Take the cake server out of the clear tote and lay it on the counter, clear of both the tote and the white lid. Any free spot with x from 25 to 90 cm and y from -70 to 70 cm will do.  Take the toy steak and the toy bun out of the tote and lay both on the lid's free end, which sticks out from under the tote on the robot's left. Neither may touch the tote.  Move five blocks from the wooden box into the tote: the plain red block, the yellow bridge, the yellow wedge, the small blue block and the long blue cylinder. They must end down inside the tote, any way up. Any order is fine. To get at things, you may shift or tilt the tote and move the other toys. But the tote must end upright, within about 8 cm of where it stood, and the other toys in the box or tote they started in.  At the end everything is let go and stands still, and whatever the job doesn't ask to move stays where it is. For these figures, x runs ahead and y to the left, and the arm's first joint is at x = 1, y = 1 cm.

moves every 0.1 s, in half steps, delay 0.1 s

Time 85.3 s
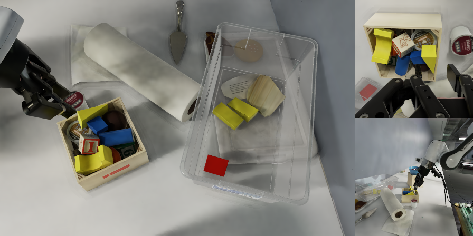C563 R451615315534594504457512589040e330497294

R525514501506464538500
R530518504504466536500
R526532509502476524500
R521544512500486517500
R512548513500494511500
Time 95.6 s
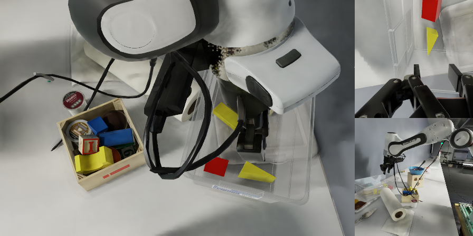C563 R527604292526595483524511597049e391525300

R305508511516454531500
R292508513518452532500
R285506515517452529500
R284504517518456526500
R293506515517458523500
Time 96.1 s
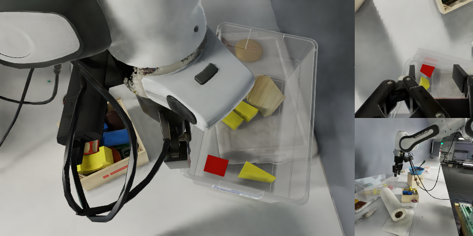C563 R497605293510599495497505600056e374510296

R306508514516462521500
R349532512514470514500
R390556510512478508500
R436564507508486503500
R471564504506492500500
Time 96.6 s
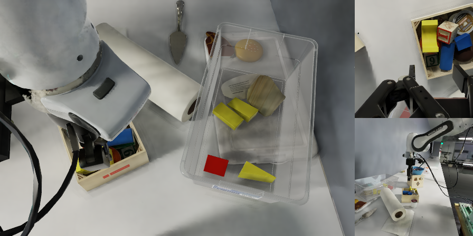C563 R468610295498600502479497598056e357502294

R492542504505494498500
R504522501506496496500
R512510502506496496500
R513506500506496496500
R513504500506496496500
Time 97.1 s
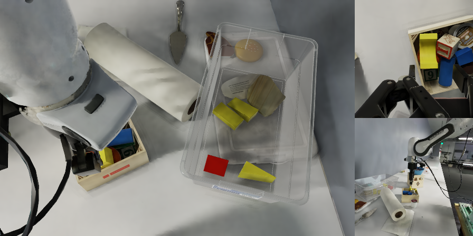C563 R464616295497600503478497597056e357502294

R513504500506496496500
R511506500503496497500
R506506500
R504506501
R503504503
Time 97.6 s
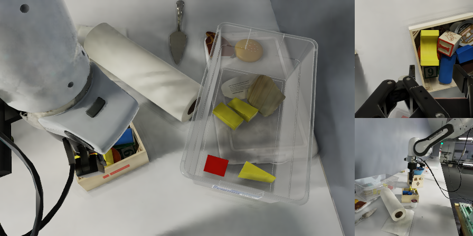C563 R466616295498600505476495597056e357502293

hold
hold
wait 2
R497498508498510495500
R495496515493518491500
R484496539483542481500
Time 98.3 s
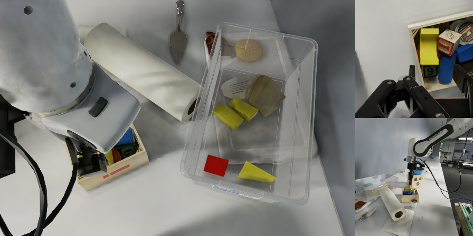C563 R467617296500600505477495597056e357502294

R469492557475562474500
R457486567470570470500
R456482559476558472500
R455480554476560472500
R463482532481548476500
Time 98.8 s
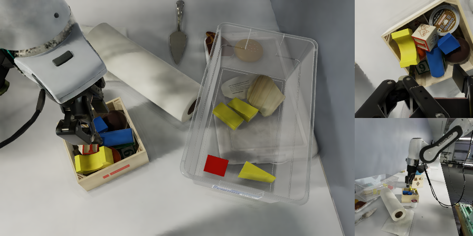C563 R465617306512599489510510599056e351500296

R466484535478556473500
R473486529481546476500
R470486538478554473500
R473486529480546478500
R469484534476554477500
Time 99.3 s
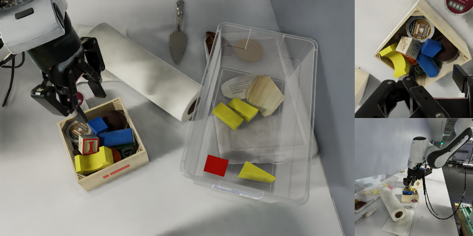C563 R461616314521594473540516590056e347499299

R468482537473562474500
R475480534475556474500
R487480529478546477500
R500486513484530486500
R509490499488518492500
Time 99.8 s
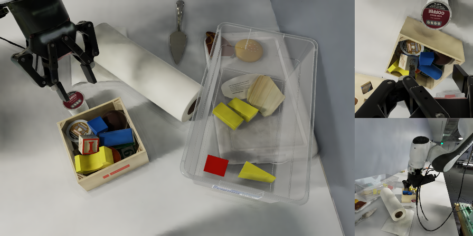C563 R455615322522588457567519572056e347499302

R512492491491512495500
R510490489491508495500
R510490491493506495500
R508490490493506495500
R506492494494504498500
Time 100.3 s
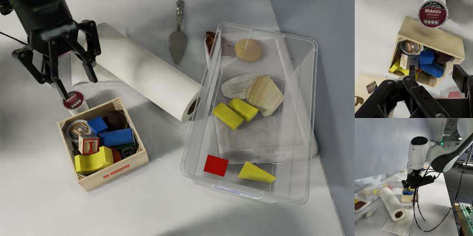C563 R455614322522586454571519568056e349500302

R503494497
hold
hold
hold
hold
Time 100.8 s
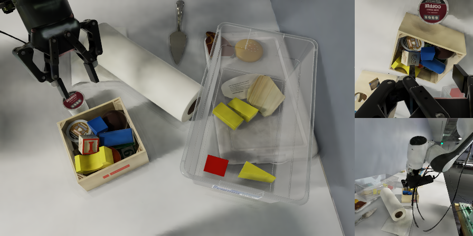C563 R456613322521585452572520567056e349500302

hold
hold
hold
R500508494501498496484
R502518488504496495484
R502530482507494492486
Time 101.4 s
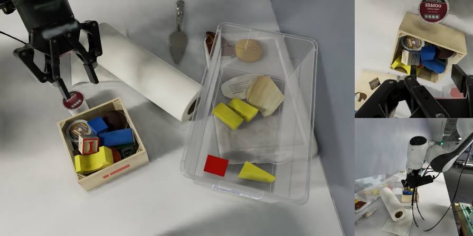C563 R456613321522585452572520567048e349500302

R502542477512492491500
R503548473509494493500
R503550473508496494500
R504546476506498496500
R507544481506498496500
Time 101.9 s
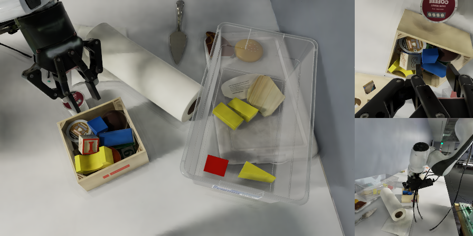C563 R458620317526585454570516569039e351500301

R507540486505500498500
R507538487507500498500
R507536487507498498500
R509534486507498498500
R509532486505498498500
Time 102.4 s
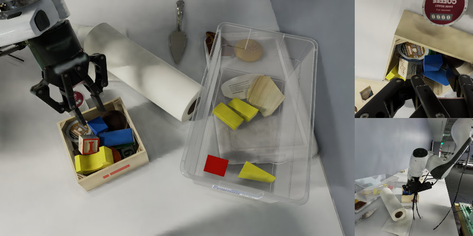C563 R459626314526585454571516569039e354501301

R507530487505500498500
R505524493505500498500
R503516499507498498500
R504510501507498498500
R504504501507498498500
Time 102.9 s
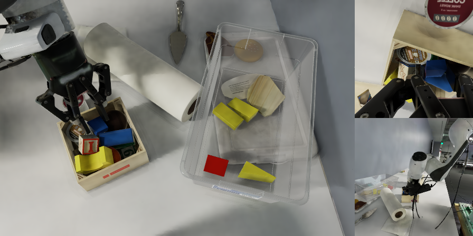C563 R460629312526585454571516569039e357502301

R502504501505498498500
R502504501505498498500
hold
R496504501
R494504500
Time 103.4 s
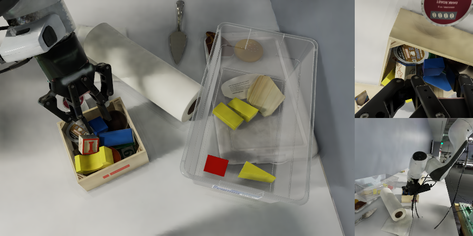C563 R461630312527586456571514570039e357502301

R493502502
R493502502
R493502502
R494500500
R494500498
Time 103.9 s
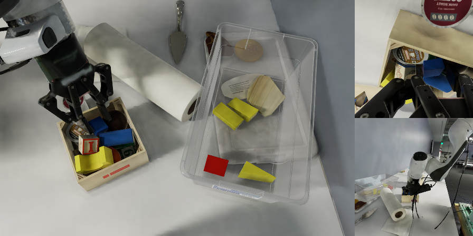C563 R461630312527586456570513570039e357502301

R496500499
hold
hold
hold
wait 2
R500500500500500500462
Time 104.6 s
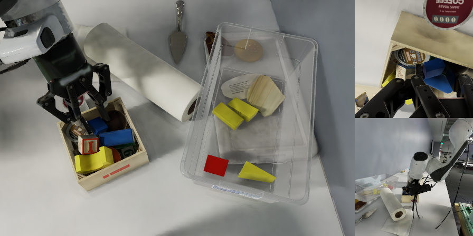C563 R460630312527586456570513570039e357502301

R502500501500500500462
R502500501500500500464
R502498501500500500472
R502498501500500500472
R502498501500500500472
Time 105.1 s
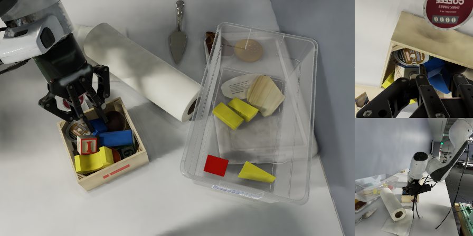C563 R460630312527586456570513570029e357502301

R501484503
R499468504
R498440506
R496414505
R495406502
R496410501
R496436501
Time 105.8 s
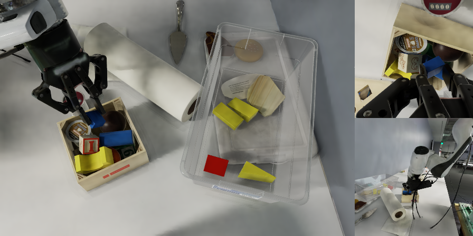C563 R460622313528586457571511570029e352500300

R495460502
R495480502498498506490
R495488502498498506490
R495490502498500506490
R495490502498500506490
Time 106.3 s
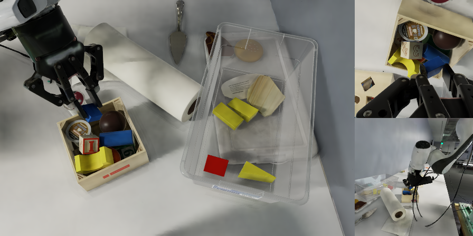C563 R460616313529585457571511570029e348499300

R497490503
R501488504
R502490505
R502494505
hold
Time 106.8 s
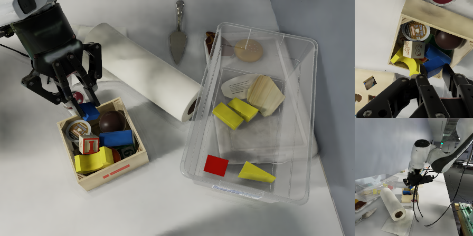C563 R460615313527586456571513570029e347499300

hold
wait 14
R515494499504496501490
R529484496505494504490
R571460491513484507490
R606440489518476509490
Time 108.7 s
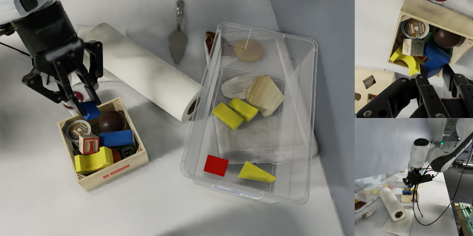C563 R461614313527586457570513570029e348499300

R642432483522470510490
R665434478524468511490
R673452479522468510490
R677470480520470509490
R672488483516474508490
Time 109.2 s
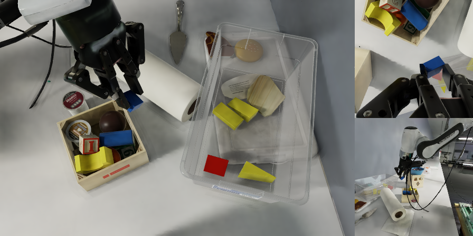C563 R483601309526593474557507582029e357502298

R667500483514476509490
R657504484512478508490
R650502483513480507490
R639500484513482507490
R631496483513482505490
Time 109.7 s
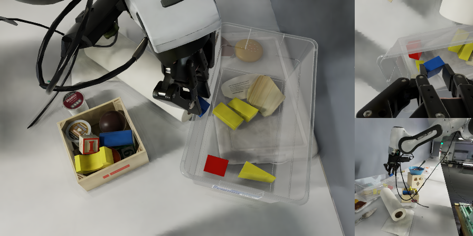C563 R509600307525596485545502589029e377512297

R622494484513484505490
R614494485514484503490
R605498484512486502490
R597504484512486502490
R588522485512488502490
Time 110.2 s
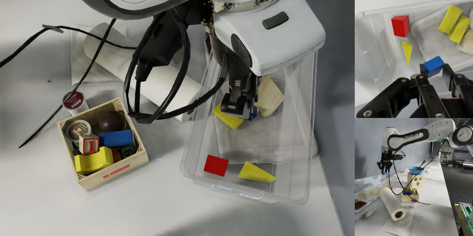C563 R527600305523597493537498593029e392527296

R584538483512490502490
R569582484510494501490
R555620483507496498490
R537636486506498500490
R528630487
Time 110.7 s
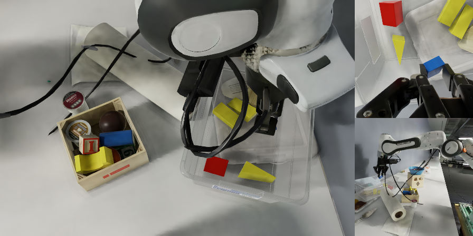C563 R536614304519598497533497594029e403544295

R524596485
R523564483504500495490
R519536481
R517520481502500494490
R517506481502500494490
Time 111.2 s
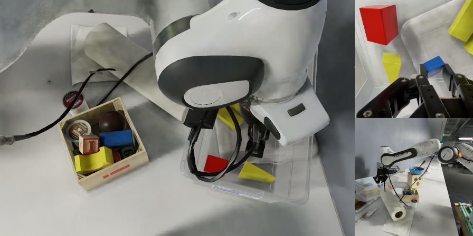C563 R537633305517599498533496594029e407552295

R517498481502500494490
R517494481502500494514
R517494481502500494510
R517494481502500494510
R516494480502500494500
